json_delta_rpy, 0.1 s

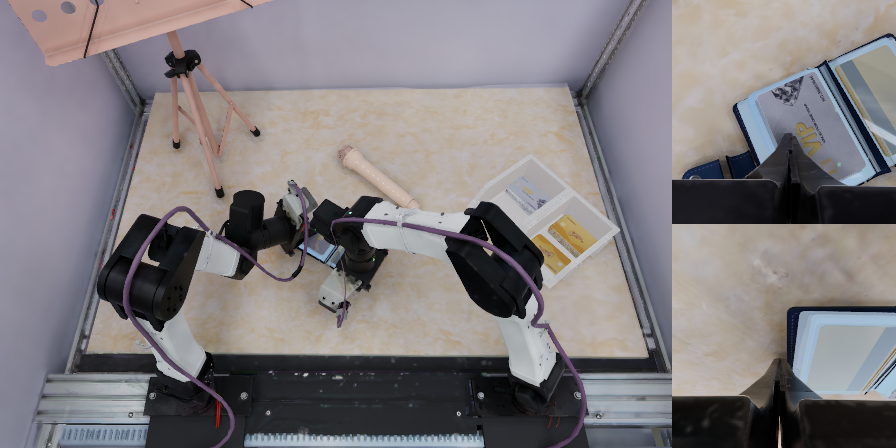R 268 -22 16, 3 -2 -100, 52 85 -1, 0. L 345 100 33, 50 -76 -42, -84 -54 -1, 0. Camera -158 15 962, 48 3 -87, 1 -100 -3

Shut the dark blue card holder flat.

{"right": {"position": {"x": 0.1, "y": 0.7, "z": 3.0}, "rotation": {"roll": 0.6, "pitch": -0.4, "yaw": 0.0}}}
